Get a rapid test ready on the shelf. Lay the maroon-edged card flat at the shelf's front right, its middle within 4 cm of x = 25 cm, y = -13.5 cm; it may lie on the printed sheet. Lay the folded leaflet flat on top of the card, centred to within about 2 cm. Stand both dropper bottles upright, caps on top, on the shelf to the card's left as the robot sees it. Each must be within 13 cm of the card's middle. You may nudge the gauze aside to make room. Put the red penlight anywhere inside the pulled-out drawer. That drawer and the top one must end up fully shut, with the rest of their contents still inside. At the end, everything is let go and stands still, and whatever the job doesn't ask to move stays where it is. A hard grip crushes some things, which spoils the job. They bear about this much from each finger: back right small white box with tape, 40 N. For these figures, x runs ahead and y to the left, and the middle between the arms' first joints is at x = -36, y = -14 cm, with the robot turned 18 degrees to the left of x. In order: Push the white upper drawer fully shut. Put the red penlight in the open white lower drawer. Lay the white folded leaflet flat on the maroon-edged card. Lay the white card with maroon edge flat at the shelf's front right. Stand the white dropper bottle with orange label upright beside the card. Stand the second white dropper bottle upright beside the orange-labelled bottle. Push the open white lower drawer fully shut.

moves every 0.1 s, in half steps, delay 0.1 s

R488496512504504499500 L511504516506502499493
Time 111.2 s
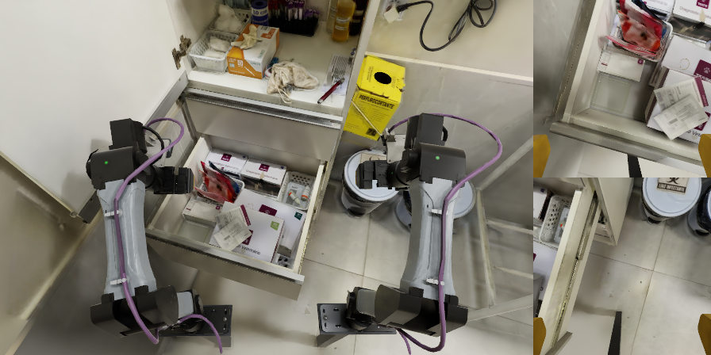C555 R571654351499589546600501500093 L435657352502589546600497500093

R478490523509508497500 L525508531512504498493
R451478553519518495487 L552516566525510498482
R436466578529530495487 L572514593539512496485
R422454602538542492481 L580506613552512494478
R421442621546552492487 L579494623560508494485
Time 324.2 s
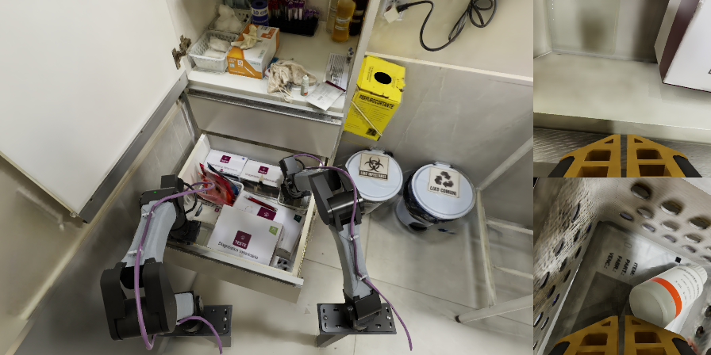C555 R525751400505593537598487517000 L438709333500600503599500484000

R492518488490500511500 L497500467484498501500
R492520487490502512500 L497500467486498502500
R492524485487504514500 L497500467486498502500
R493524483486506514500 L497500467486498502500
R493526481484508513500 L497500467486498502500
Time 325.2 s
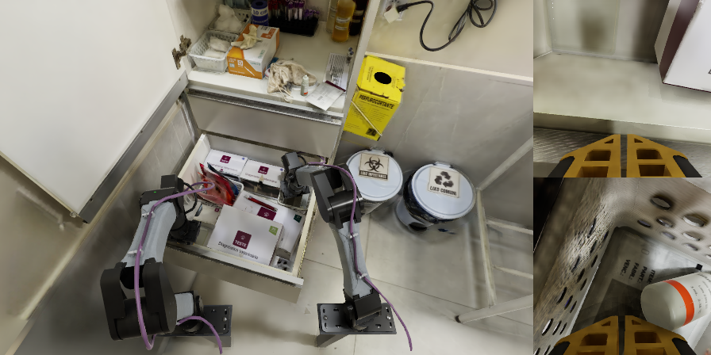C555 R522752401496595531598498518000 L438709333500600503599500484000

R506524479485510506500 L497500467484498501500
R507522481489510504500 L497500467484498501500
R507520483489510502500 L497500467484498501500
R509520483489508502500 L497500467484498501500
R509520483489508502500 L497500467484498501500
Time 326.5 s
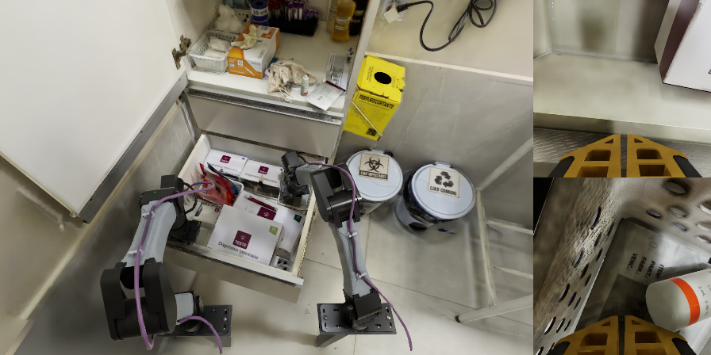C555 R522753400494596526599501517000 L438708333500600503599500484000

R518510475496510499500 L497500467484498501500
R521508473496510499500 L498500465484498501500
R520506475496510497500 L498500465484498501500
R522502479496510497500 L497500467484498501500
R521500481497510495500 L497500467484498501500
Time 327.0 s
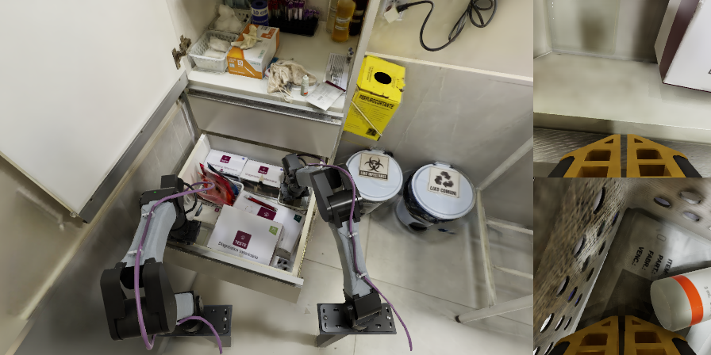C555 R521754399492596526598503518000 L438708333500600503599500484000

R521500483497510495500 L497500467484498501500
R521498483499512496500 L497500467484498501500
R521500483499510496500 L497500467484498501500
R521498483499510496500 L497500467484498501500
R521498483497510495500 L497500467484498501500
R521498483497510495500 L497500467484498501500
R521498481497510495500 L497500467484498501500
R520498479497510495500 L497500467484498501500
R518496479497510495500 L497500467484498501500
R518496477497510495500 L497500467484498501500
R516496476497510495500 L497500467484498501500
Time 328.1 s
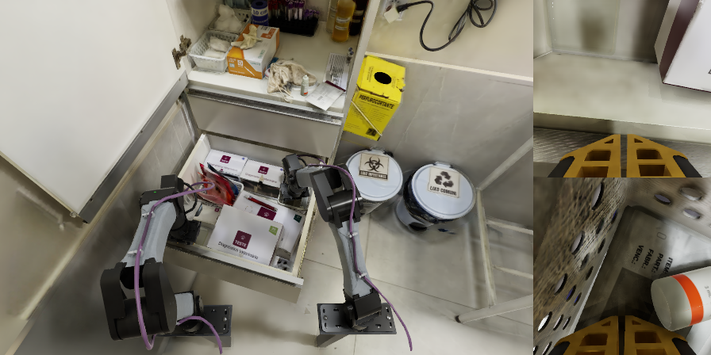C555 R521754399492596526598504517000 L438708333500600503599500484000

R515496474497510495500 L497500467484498501500
R515494474497510495500 L497500467484498501500
R513494472497510495500 L497500467484498501500
R513494474497510495500 L497500467484498501500
R506492477496508497500 L497500467486498502500
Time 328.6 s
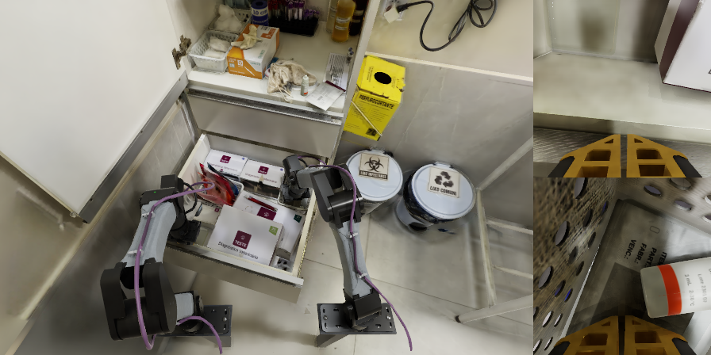C555 R523755398494596527599502515000 L438708333500600503599500484000

R498492475496504499500 L497500467486498502500
R494492475 L497500467484498501500
R492492474 L497500467484498501500
R491492478 L497500467486498502500
R491492480 L497500467486498502500
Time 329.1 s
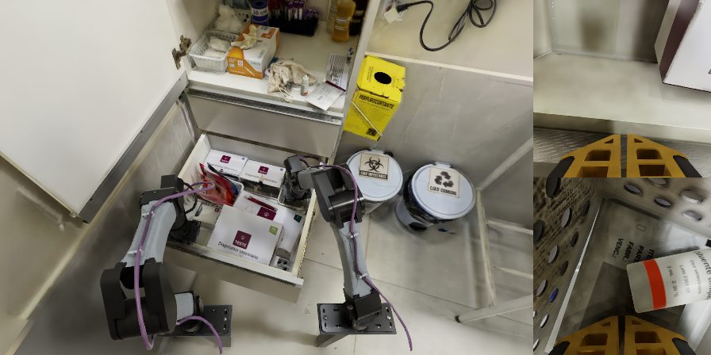C555 R524755398495596528599501513000 L438708333500600503599500484000

R493492483 L497500467484498501500
R494492487 L497500467484498501500
R495492493 L497500467486498502500
R496492497 L497500467486498502500
R496494499 L497500467486498502500
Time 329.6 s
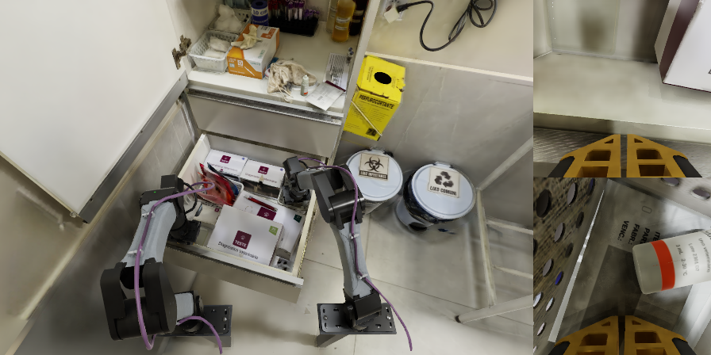C555 R523755395495597526599502512000 L438708333500600503599500484000

R497494504 L497500467486498502500
R497494504 L497500467486498502500
R497494506 L497500467484498501500
R497496506 L497500467484498501500
R498488510508506501500 L497500467486498502500
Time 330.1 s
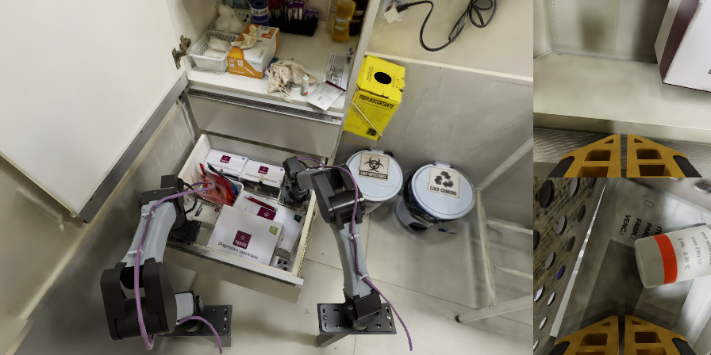C555 R523754395495597525599502512000 L438708333500600503599500484000

R500480512512510502500 L497500467486498502500
R500472514516514501500 L497500467486498502500
R501470518520518499500 L497502467484498501500
R504474525522520500500 L497500467486498502500
R504476527524520500500 L497500467486498502500
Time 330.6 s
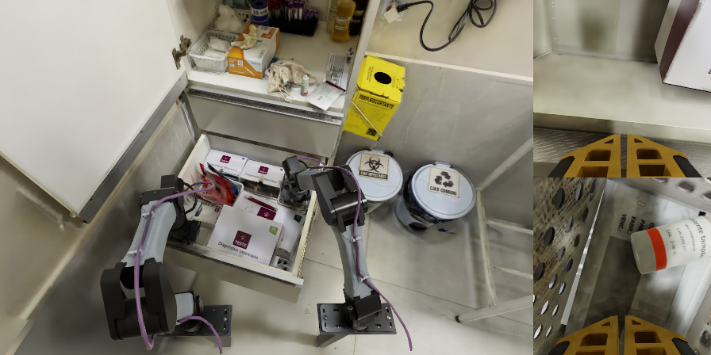C555 R523751394496596528600502507000 L438708333500600503599500484000

R505478533527520498500 L497500467484498501500
R504480535529518499500 L497500467486498502500
R504482539529518497500 L497500467486498502500
R503482543531518497500 L497500467484498501500
R503484543531518497500 L497500467484498501500
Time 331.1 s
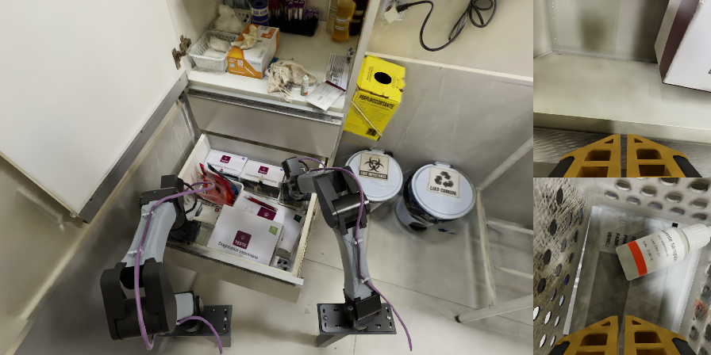C555 R525748396501593537600501496000 L438708333500600503599500484000

R499482544533518497500 L497500467486498502500
R496480546533516499500 L497500467486498502500
R494478550535516500500 L497500467486498502500
R491478555536516500500 L497500467484498501500
R488480561536514500500 L497500467484498501500
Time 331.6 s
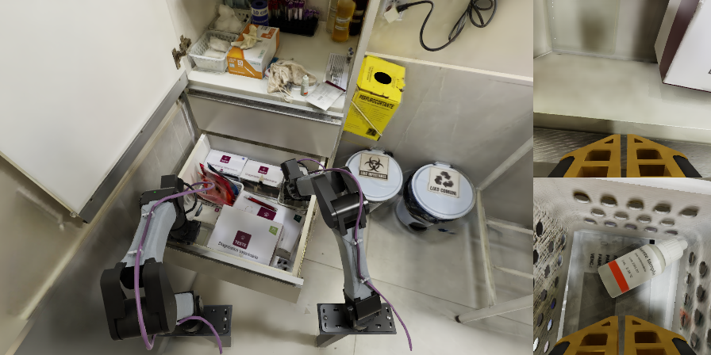C555 R527747399508589546599498486000 L438708333500600503599500484000

R487484567536514500500 L497500467484498501500
R486490569534512502500 L497500467486498502500
R484496560528510501500 L497500467486498502500
R481502552524506502500 L497500467484498501500
R481510541518502503500 L497500467484498501500
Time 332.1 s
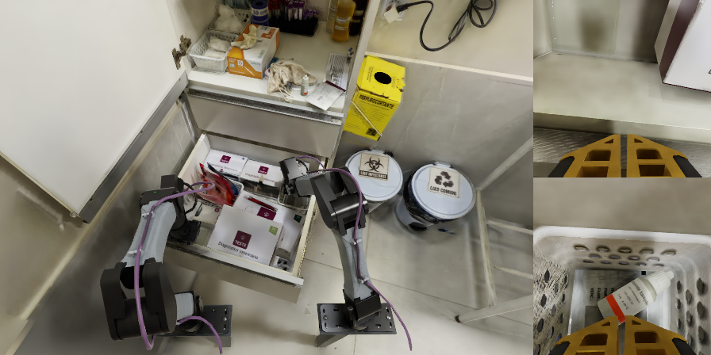C555 R528744404514583555598498478000 L438708333500600503599500484000

R480514533516500503500 L497500467484498501500
R479516531514500502500 L497500467486498502500
R479516531514500502500 L497500467486498502500
R481512527512500504500 L497500467484498501500
R486502524512500504500 L497500467484498501500
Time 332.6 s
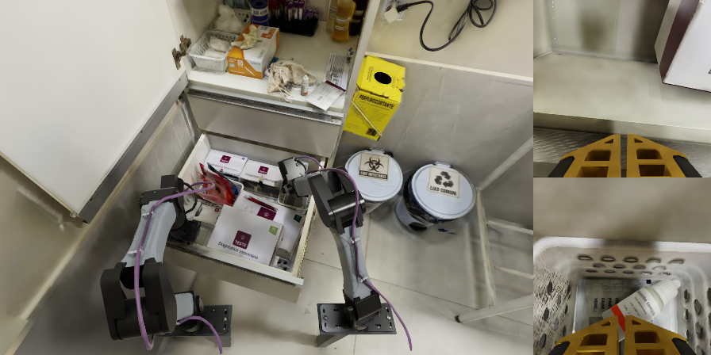C555 R527746406515581557597498478000 L438708333500600503599500484000

R490490521512500504500 L497500467486498502500
R495488517510500504500 L497500467486498502500
R496494510 L497500467484498501500
L497502467484498501500
L497500467486498502500
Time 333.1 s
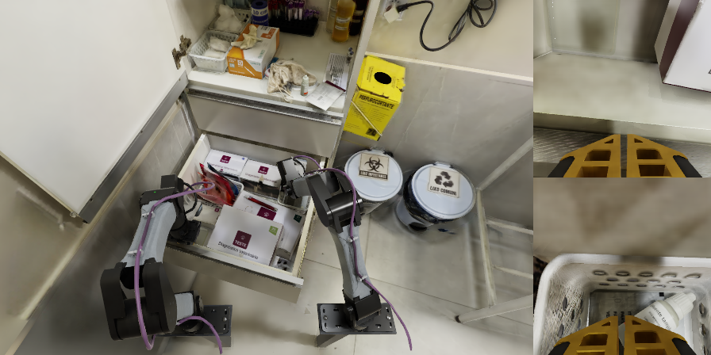C555 R525745409513578561597501477000 L438708333500600503599500484000

R501504496 L497500467486498502500
R503504496 L497500467484498501500
R503504496 L497500467484498501500
R503504496 L497500467486498502500
R501504496 L497500467486498502500
R501504496 L497500467484498501500
R501504496 L497500467484498501500
R501504496 L497500467486498502500
R501504496 L497500467486498502500
R501504496 L497500467486498502500
R501504496 L497500467484498501500
R501504496 L497500467484498501500
R501510496 L497500467486498502500
R499516496496500499500 L497500467486498502500
R497520495 L497500467484498501500
R494520497 L497502467484498501500
R494514499 L497500467486498502500
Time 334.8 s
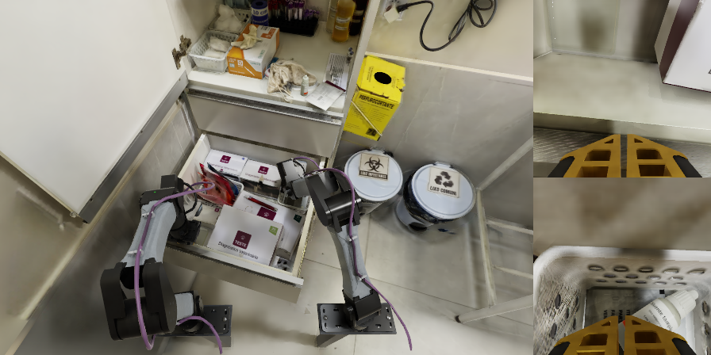C555 R526747408514579560597500477000 L438708333500600503599500484000

R491508503 L497500467486498502500
R491508503 L497500467484498501500
R493512503 L497500467484498501500
R494512501 L497500467486498502500
R494510499 L497500467486498502500
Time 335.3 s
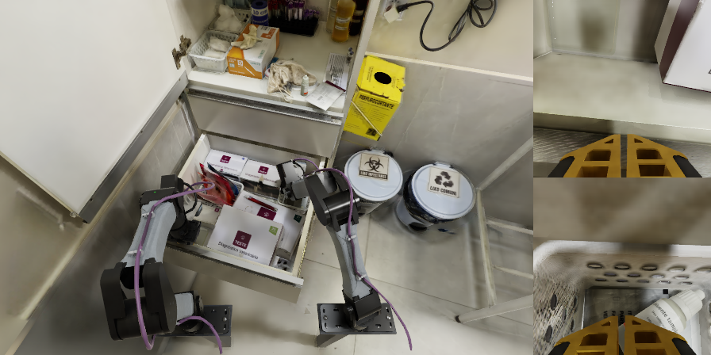C555 R525749409513578560597501478000 L438708333500600503599500484000

R496510497 L497500467486498502500
R497508495 L497500467484498501500
R497508495 L497500467484498501500
R497508495 L497500467486498502500
R497508495 L497500467484498501500
R499508494 L497500467484498501500
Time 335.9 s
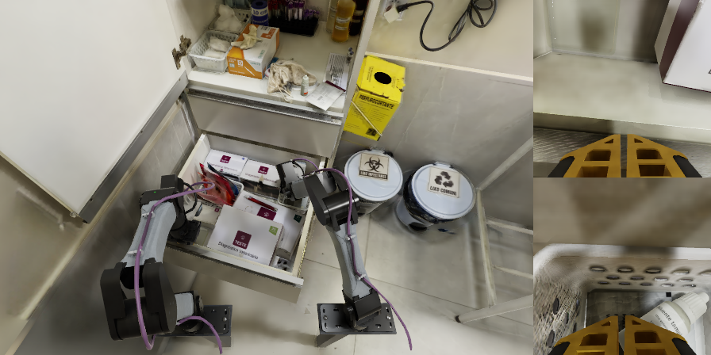C555 R525749409513578561597501477000 L438708333500600503599500484000

R499508494 L497500467486498502500
R499506494 L497500467486498502500
R499506494 L497500467484498501500
R499506494 L497500467484498501500
R499506494 L497500467486498502500
R501506494 L497500467486498502500
R499506494 L497500467484498501500
R501506494 L497500467484498501500
R501506494 L497500467486498502500
R501506494 L497500467486498502500
R501506494 L497500467484498501500
R501506494 L497500467484498501500
R501506494 L497500467486498502500
R501506494 L497500467486498502500
R501504496 L497500467486498502500
R501504496 L497500467484498501500
R501504496 L497500467484498501500
R501504492496500499500 L497500467486498502500
R502504488 L497500467486498502500
R505504485494500499500 L497502467484498501500
R505504481494502501500 L497500467484498501500
R508504477492502501500 L497500467486498502500
R509504473492504501500 L497500467486498502500
R511502469490504500500 L497500467484498501500
R514502466490504500500 L497500467486498502500
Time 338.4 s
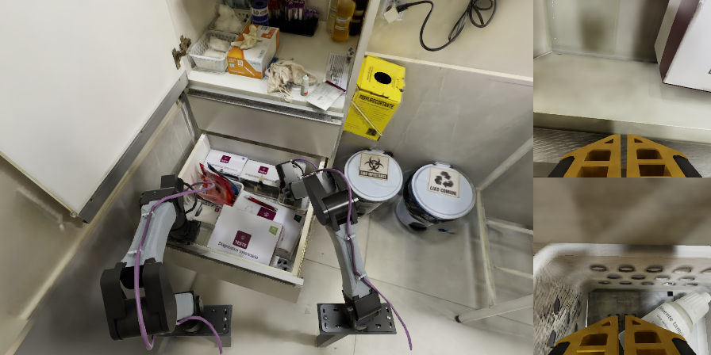C555 R525750409513578561597502476000 L438708333500600503599500484000

R515502462488504498500 L497500467484498501500
R515502462486504498500 L497500467486498502500
R517502462486504498500 L497500467486498502500
R519502459486504500500 L497502467484498501500
R521502457484504497500 L497500467486498502500
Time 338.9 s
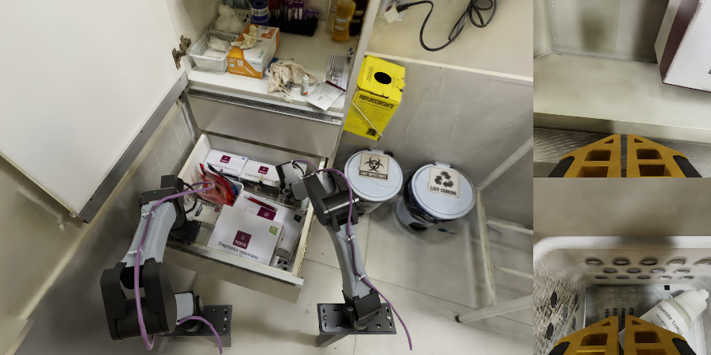C555 R525749408514578561597503474000 L438708333500600503599500484000

R521502457484504497500 L497500467486498502500
R520502463484504497500 L497500467484498501500
R520502463484502497500 L497500467484498501500
R520502467484502497500 L497500467486498502500
R520502467484502497500 L497500467486498502500
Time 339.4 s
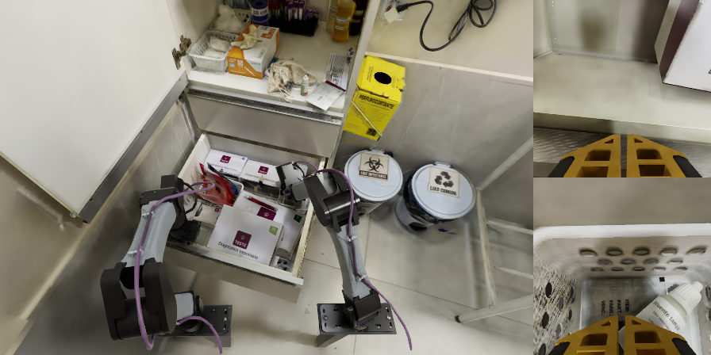C555 R525749406514579560596503473000 L438708333500600503599500484000

R520502467486502498500 L497502467484498501500
R518502466486502498500 L497500467484498501500
R517502468487502496500 L497500467484498501500
R519502469487502496500 L497500467486498502500
R519502469487500496500 L497500467486498502500
R517498468487500496500 L497502467484498501500
R517496468487500496500 L497502467484498501500
R517492470487500496500 L497500467486498502500
R517490470487500496500 L497500467486498502500
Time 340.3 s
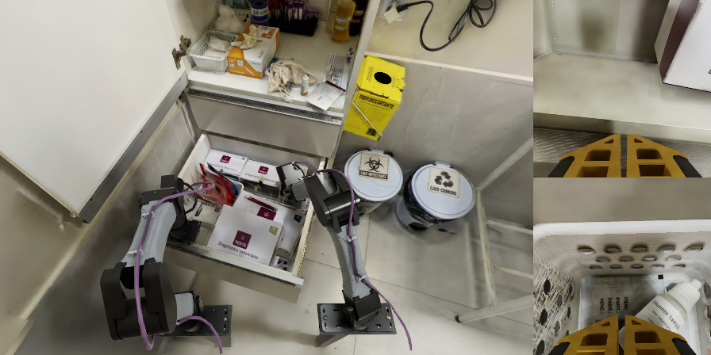C555 R526749406514579559596503473000 L438708333500600503599500484000

R517488472487500496500 L497500467486498502500
R516484474488502496500 L497500467484498501500
R516482476490502498500 L497500467484498501500
R516478478492502499500 L497500467486498502500
R515478482492502499500 L497500467486498502500
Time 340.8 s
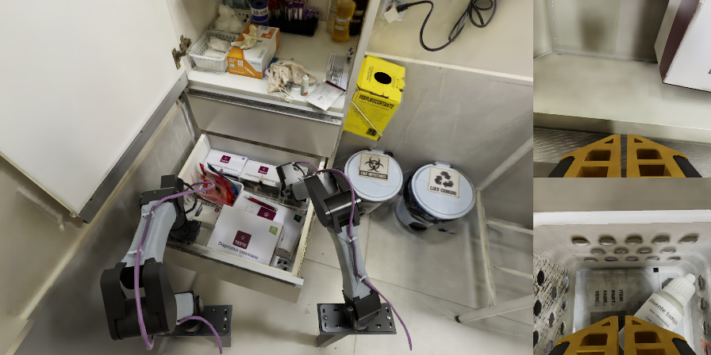C555 R526749404515581557596502473000 L438708333500600503599500484000

R515478484494500499500 L497500467484498501500
R512478488 L497500467484498501500
R512478490 L497500467484498501500
R512478490 L497500467486498502500
R512476490 L497500467486498502500
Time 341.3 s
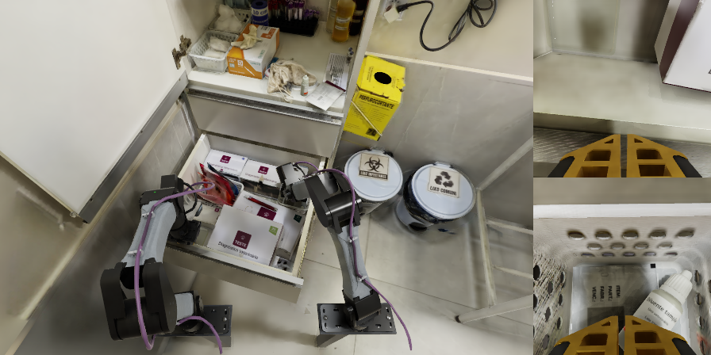C555 R526749403515582556596501473000 L438708333500600503599500484000

R511478494 L497500467484498501500
R507478505 L497500467484498501500
R504476513506502501500 L497500467484498501500
R502476514508502501500 L497500467484498501500
R499476516508502501500 L497500467486498502500
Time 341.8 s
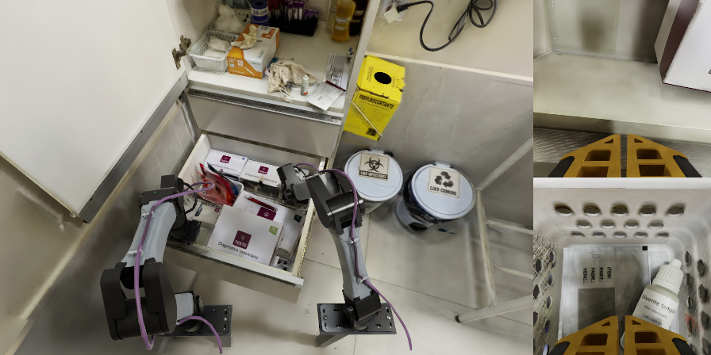C555 R527750399515585551597499474000 L438708333500600503599500484000

R499478518510502502500 L497500467486498502500
R499478520510502502500 L497500467484498501500
R499478520510502502500 L497500467486498502500
R499480520510502502500 L497500467486498502500
R499482520510502502500 L497500467486498502500
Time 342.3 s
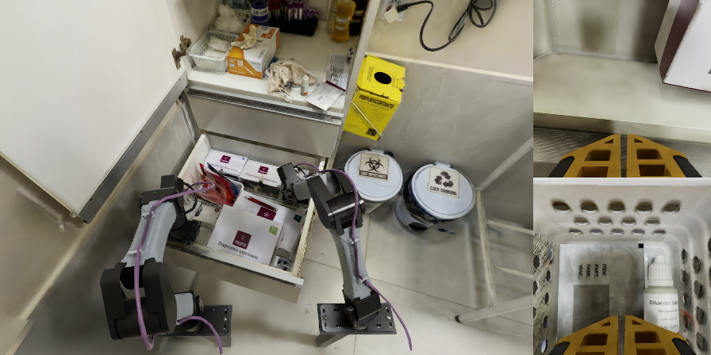C555 R527749399515585550597498474000 L438708333500600503599500484000

R499488516508502501500 L497500467484498501500
R499490516508502501500 L497500467484498501500
R500490514506502501500 L497500467486498502500
R500492512 L497500467484498501500
R501494508 L497500467486498502500
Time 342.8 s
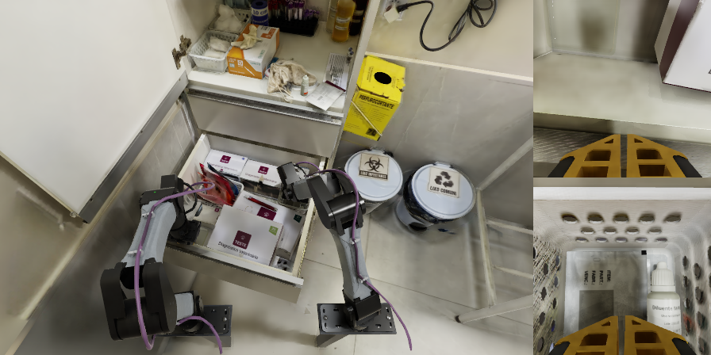C555 R527748400514584552597500474000 L438708333500600503599500484000

R501494508 L497500467486498502500
R501494506 L497500467484498501500
R499496506 L497500467484498501500
R499496506 L497500467484498501500
R499498504 L497500467486498502500
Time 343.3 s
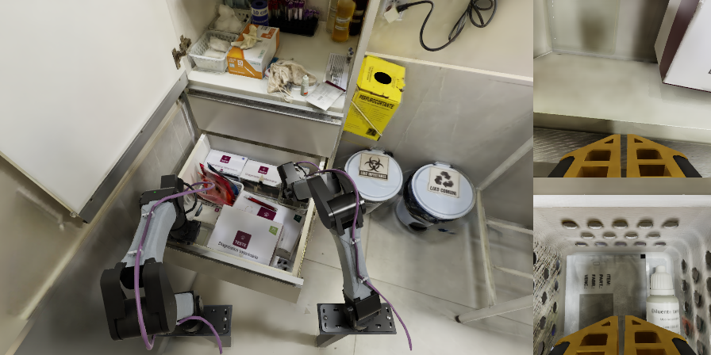C555 R527747401515584553596500473000 L438708333500600503599500484000

L497500467486498502500
L497500467484498501500
L497500467484498501500
R501502492490502496500 L497500467486498502500
R503500484483502495500 L497500467486498502500
R504502476475504492500 L497500467484498501500
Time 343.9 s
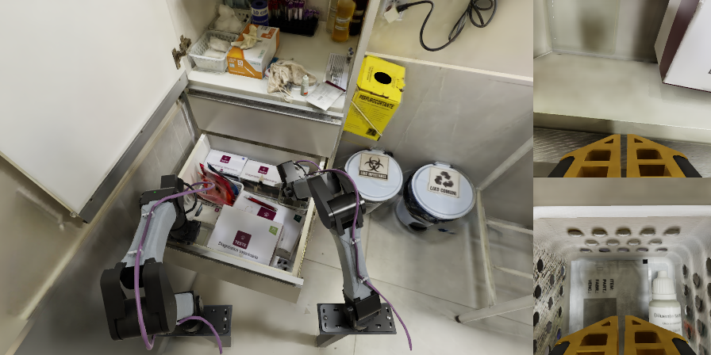C555 R527746402515583553596500473000 L438708333500600503599500484000

R508512463467504488500 L497500467484498501500
R510520451462504485500 L497500467486498502500
R512526443458504485500 L497500467484498501500
R513534437454504484500 L497502467484498501500
R516542432452504482500 L497500467486498502500
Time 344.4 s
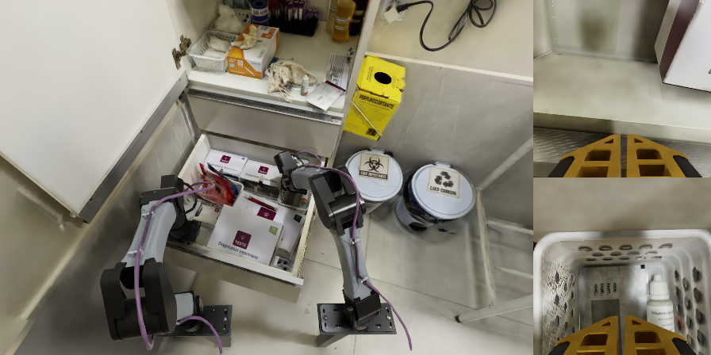C555 R526740403518587546595496470000 L438708333500600503599500484000

R516554428448504481500 L497500467484498501500
R519564424446504481500 L497500467484498501500
R520570420444504481500 L497500467486498502500
R520568420444504481500 L497500467486498502500
R519564422444504481500 L497502467484498501500
